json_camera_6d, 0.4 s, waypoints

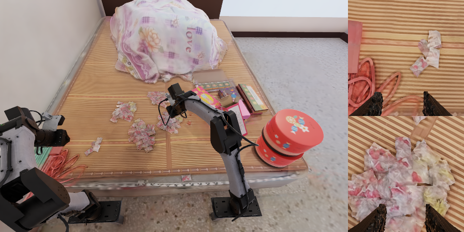R -6 -16 925, -25 25 94, 87 -37 33, 39. L -493 106 690, -4 24 97, 100 -4 6, 39. Camera 801, 2 -62 -78
{"right": {"position": [-0.006, -0.016, 0.925], "rotation": [-0.431, -0.894, 0.120, 0.867, -0.374, 0.329], "gripper": 0.039}, "left": {"position": [-0.493, 0.106, 0.690], "rotation": [-0.053, -0.971, 0.234, 0.998, -0.041, 0.055], "gripper": 0.039}}

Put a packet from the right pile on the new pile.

{"right": {"position": [-0.020, -0.005, 0.940], "rotation": [-0.444, -0.879, 0.171, 0.866, -0.372, 0.334], "gripper": 0.039}, "left": {"position": [-0.493, 0.107, 0.690], "rotation": [-0.053, -0.971, 0.234, 0.998, -0.041, 0.055], "gripper": 0.039}}
